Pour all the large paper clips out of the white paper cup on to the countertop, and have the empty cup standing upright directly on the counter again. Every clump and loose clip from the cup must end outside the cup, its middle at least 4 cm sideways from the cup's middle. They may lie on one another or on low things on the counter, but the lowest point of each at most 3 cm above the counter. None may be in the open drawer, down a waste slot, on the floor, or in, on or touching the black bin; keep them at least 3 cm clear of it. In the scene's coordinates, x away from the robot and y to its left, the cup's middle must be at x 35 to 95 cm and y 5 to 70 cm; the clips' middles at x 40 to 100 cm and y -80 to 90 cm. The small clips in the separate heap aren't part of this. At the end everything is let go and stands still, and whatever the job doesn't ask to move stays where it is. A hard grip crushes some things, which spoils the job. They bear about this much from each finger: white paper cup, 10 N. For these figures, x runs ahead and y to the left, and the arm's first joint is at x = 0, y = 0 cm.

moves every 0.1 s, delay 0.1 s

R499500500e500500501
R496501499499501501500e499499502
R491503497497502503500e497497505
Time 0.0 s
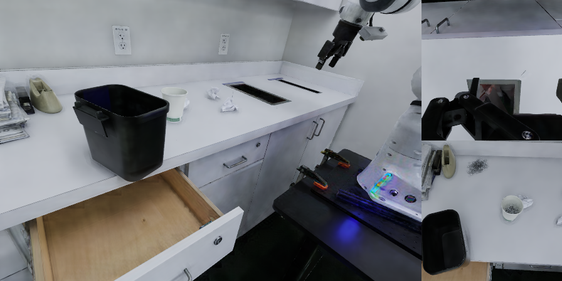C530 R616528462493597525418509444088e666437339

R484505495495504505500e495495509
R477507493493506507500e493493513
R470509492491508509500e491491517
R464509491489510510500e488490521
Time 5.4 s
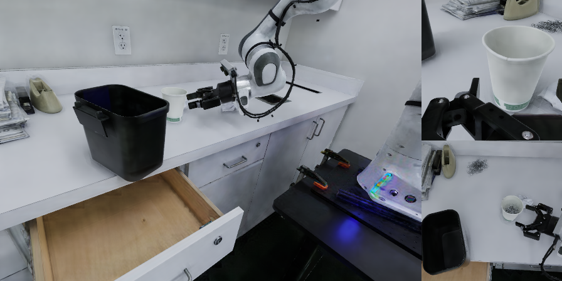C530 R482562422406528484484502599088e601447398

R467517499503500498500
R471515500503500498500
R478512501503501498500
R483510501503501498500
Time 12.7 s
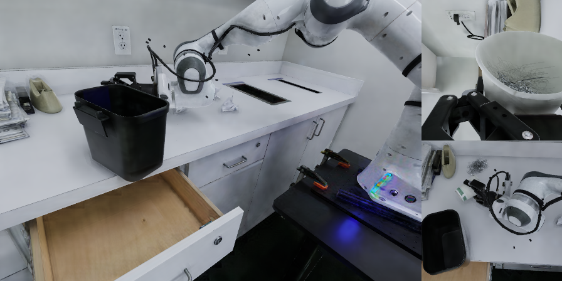C530 R420558409401506487506600502077e575486406

R495492506483502503500
R497490505485501503500
R497488504487501503500
R498487503488501503500
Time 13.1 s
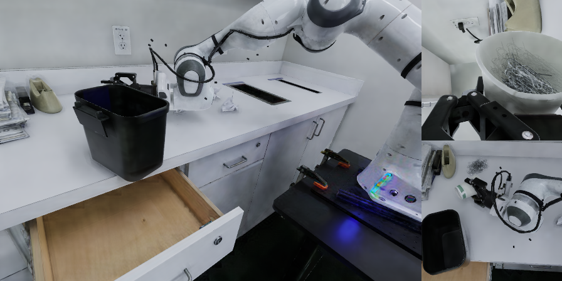C530 R419557410401502487503599487077e575489408

R498486503488501503500
R498486502488500503500
R499486502488500502500
R500486502489500502500
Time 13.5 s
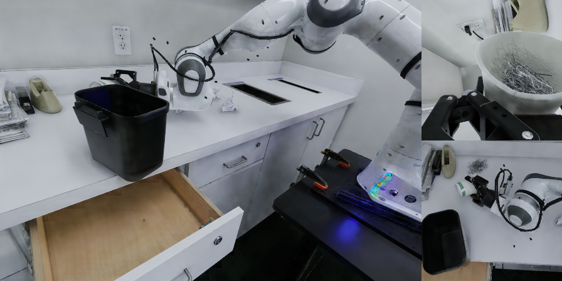C530 R418554410401498488501597476077e576489409

R500486502489500502500
R501485501489500503500
R501486501488499503500
R502486500488499502500
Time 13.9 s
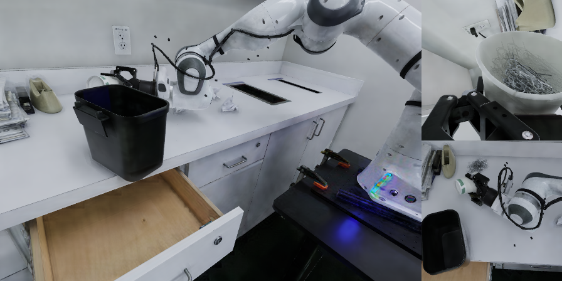C530 R418551410401495488499594467077e576489410

R502486500487499502500
R503485500487499502500
R503484500486499503500
R504485499486498502500
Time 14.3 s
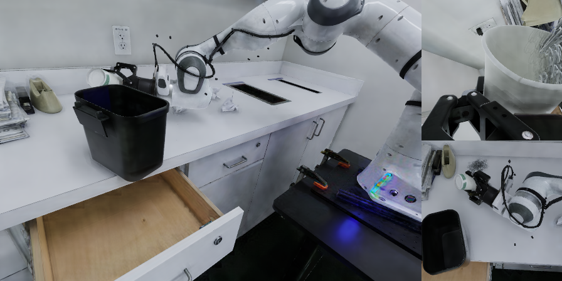C530 R417548411401492488498590456077e577490411

R504490499489499502500
R505494499493499501500
R505497499496499500500
R504498498
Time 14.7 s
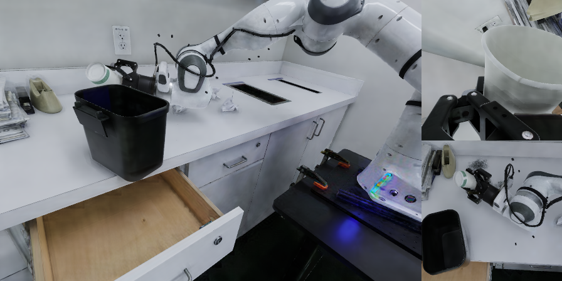C530 R417546411401489489496586449077e578490412

R504497498
R504497498
R504498499
R503499500
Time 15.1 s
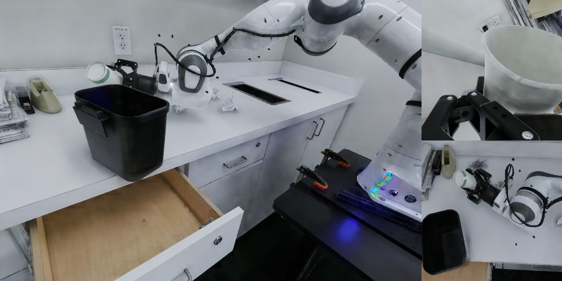C530 R417545410401489488496585447077e578490413

R502499500
hold
hold
hold
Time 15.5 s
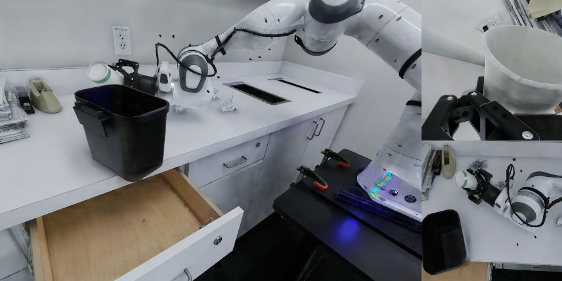C530 R418545411401489488497584447077e579489413

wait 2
R501500499507501499500
R502500499513501498500
R504501498520502496500
R506502498525502495500
R509502497527502494500
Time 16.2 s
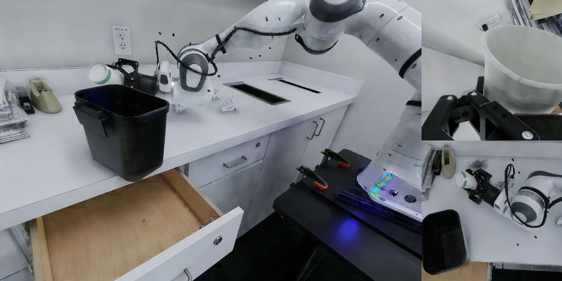C530 R419545410401490488497590456077e579488413

R512502496528502493500
R515503495528503493500
R518503494528502493500
R520504493528502493500
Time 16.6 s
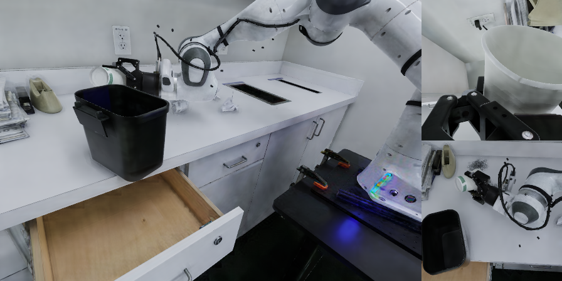C530 R421545409401498486500598482077e580482411

R522505493528501493500
R524505493528501493500
R526505492528500493500
R527505491528500494500
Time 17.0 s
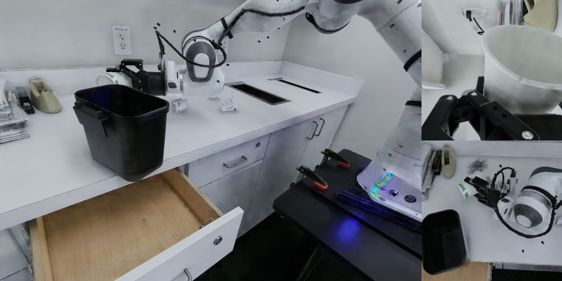C530 R428547406401508486506599513077e582474408

R528504490528499494500
R529505490528499495500
R529505490528498495500
R528505490528498496500
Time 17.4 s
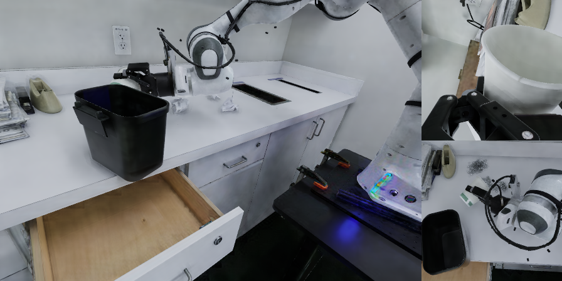C530 R435550404402515486509591539077e584466404

R528505490528497496500
R527505490527497496500
R526505490527496497500
R524505490527496498500
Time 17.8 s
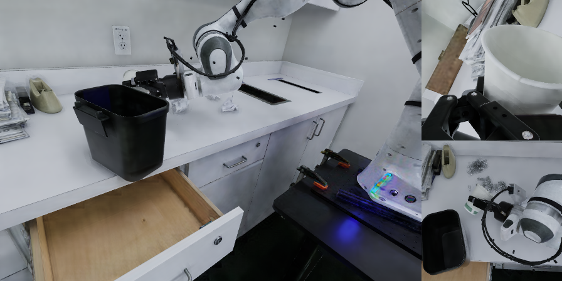C530 R442552401403521486509579561077e587461400

R523506490527496498500
R521506490527496499500
R519506491527495500500
R517507491527495500500
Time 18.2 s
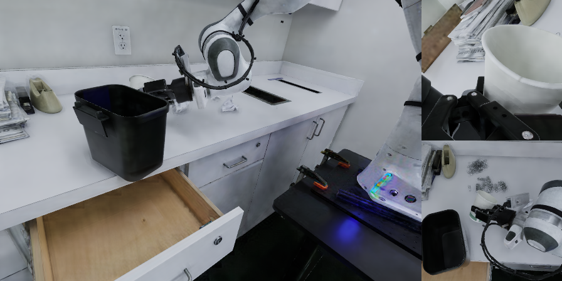C530 R449556399405527487506560580077e588457396

R514507492527494501500
R511507493526494502500
R508507494526494503500
R505507495526494504500
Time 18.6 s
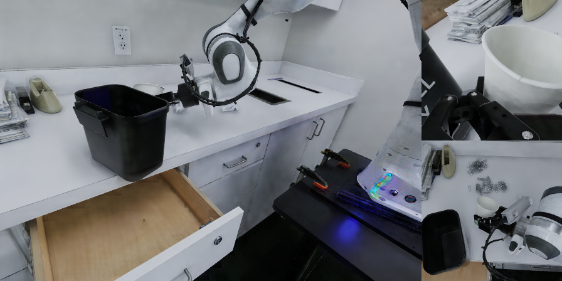C530 R454560397406532487498533594077e589455392

R502508496526494504500
R500508496524494505500
R498507496523494505500
R496505497516496504500
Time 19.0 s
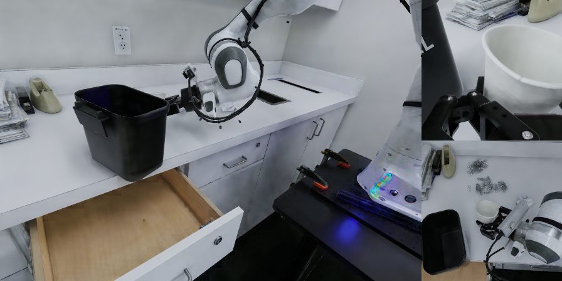C530 R456563397406532487489508599077e588455390

R495505497509499503500
R494506497504500502500
R493509498502501502500
R493508498502501502500
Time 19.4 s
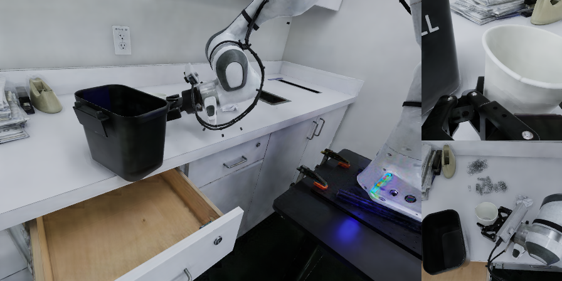C530 R456564397406533487487502599077e587455389

R492510498501501502500
R492511497501502502500
R492509497501502502500
R491506497501502502500
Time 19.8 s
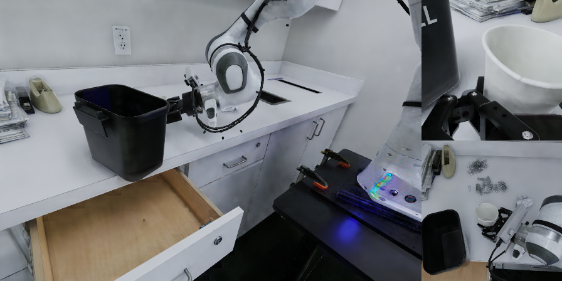C530 R457566397406533487487501599077e587456390

R491504497501501502500
R491503498501501503500
R491502498501501503500
R491503498
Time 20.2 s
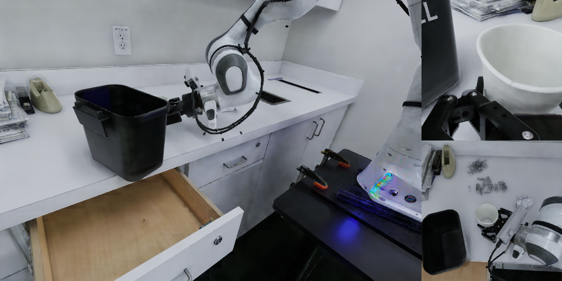C530 R457567396406532487487501599077e586456390

R493504498
R493503499
R494501501
R495500502
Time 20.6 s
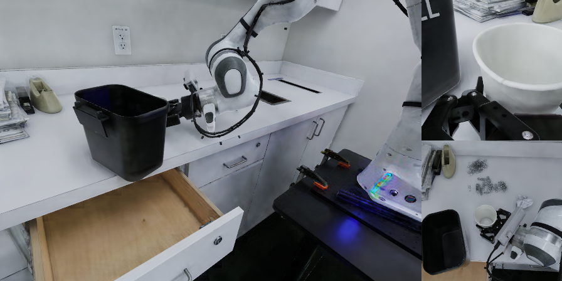C530 R456568396406531488487500599077e585457389

R497499502
hold
hold
hold
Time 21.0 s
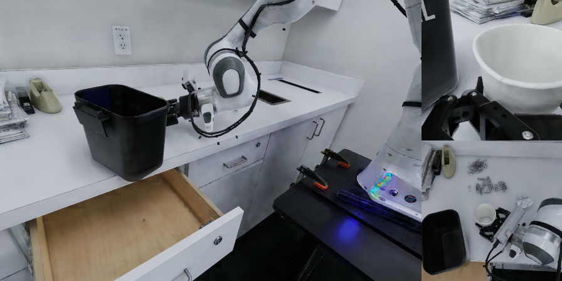C530 R454568396405530488488500599077e585458390

hold
R501500500500501499512
R501500500500501499512
R501500499500500499508
hold
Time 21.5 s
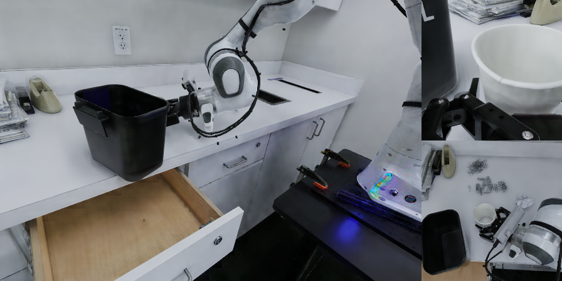C530 R454568396405530489488500599088e585458389

hold
hold
hold
hold
hold
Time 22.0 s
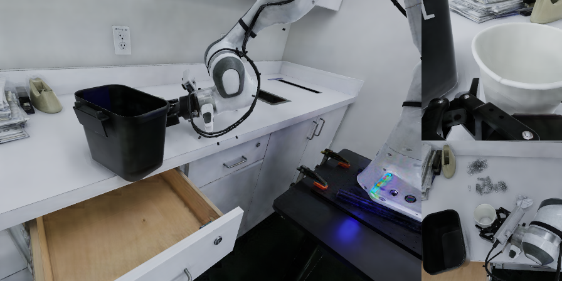C530 R454568396405531489488500599088e585458389

hold
R510496501
R520493502
R534488504
R547483505
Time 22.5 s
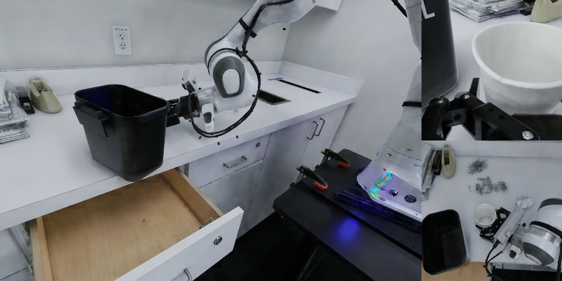C530 R455568396406531489488500599088e585457389

R545482505
R547478503
R544477500499498503500
R542479499499498503500
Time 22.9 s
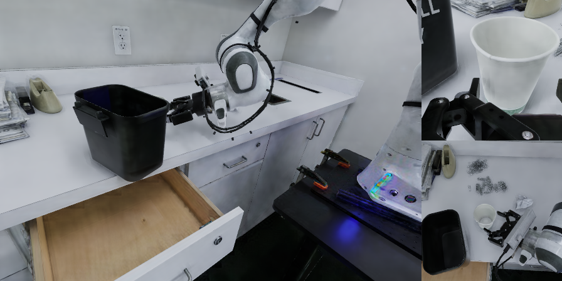C530 R465565399406533490490499599088e591451389

R537481498499498503500
R532482497498498503500
R528483497498498503500
R524485497498498503500
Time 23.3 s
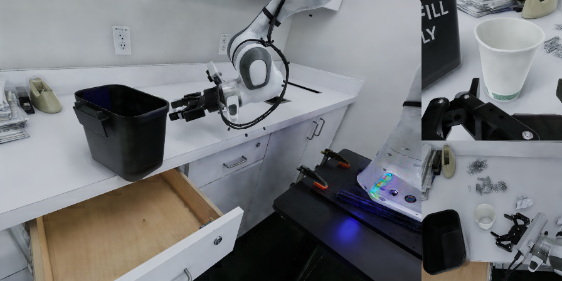C530 R473562400406534491490498599088e597446388

R521486497498498503500
R520487497497498503500
R519487497497498503500
R518488497497498503500
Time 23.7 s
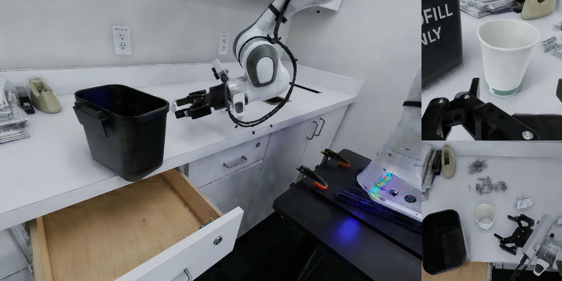C530 R477560400406534491489498599088e600443387

R517488497498499503500
R514490497498499503500
R511491497498499503500
R509492497497499503500
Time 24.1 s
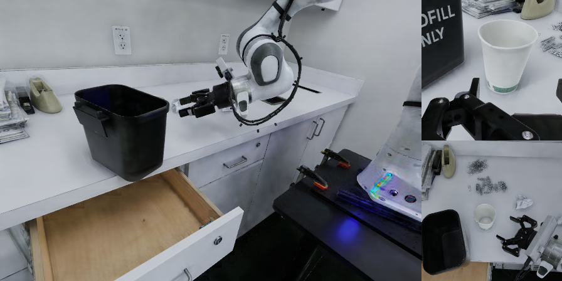C530 R479559400406534491489498599088e602442386

R508493497497499503500
R508493497497499503500
R508493497498499503500
R507494498498498503500
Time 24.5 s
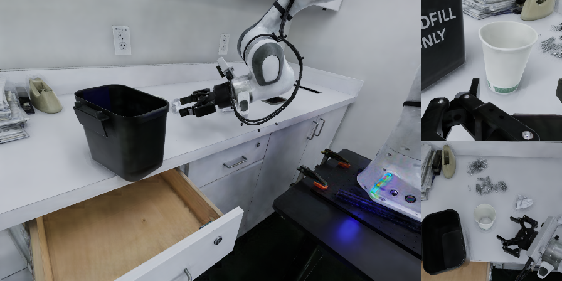C530 R480558400406533490489499599088e603441386

R505495498
R503497499
hold
hold
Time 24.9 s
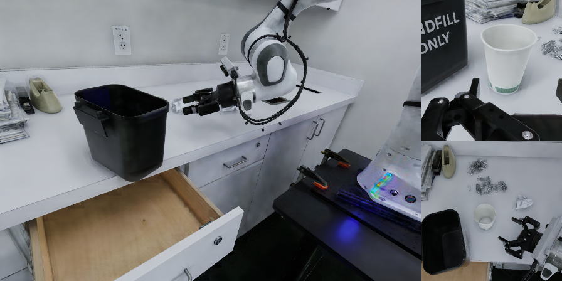C530 R482557400405531488488500599088e605441386

R498501499
hold
R499501501
R499501501
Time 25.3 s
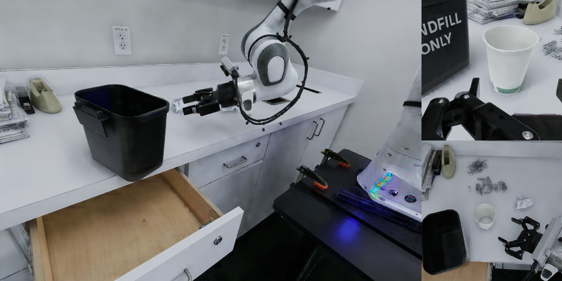C530 R482556399405530488488500599088e605440386

R499501501
R498501501
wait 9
R499502500
R499502500
R500502500
hold
hold
hold
hold
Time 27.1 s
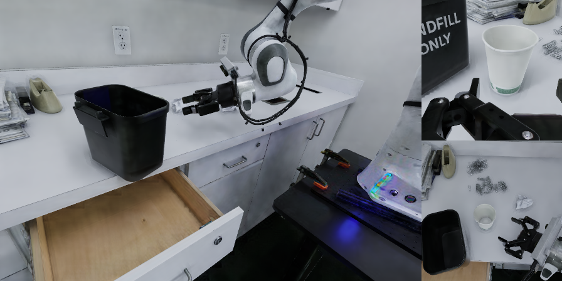C530 R482557399405530488488500599088e604441386

hold
hold
hold
hold
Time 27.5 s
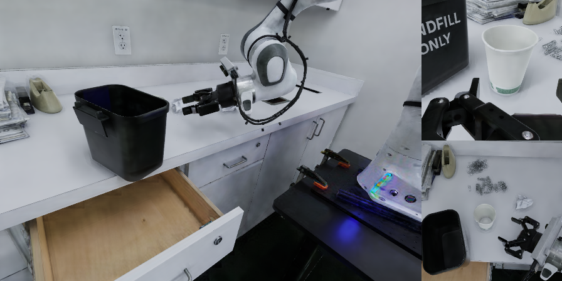C530 R482557399405530488488500599088e604441386

hold
hold
hold
hold
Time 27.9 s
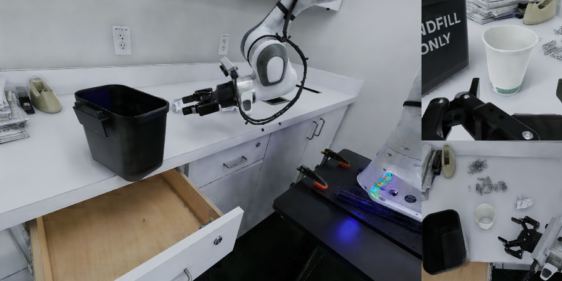C530 R482557399405530488488500599088e604441386

hold
hold
hold
hold
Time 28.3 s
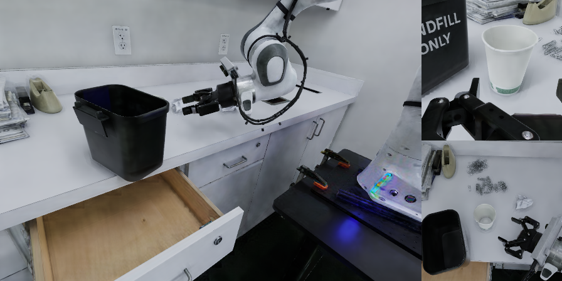C530 R482557399405530488488500599088e604441386

done
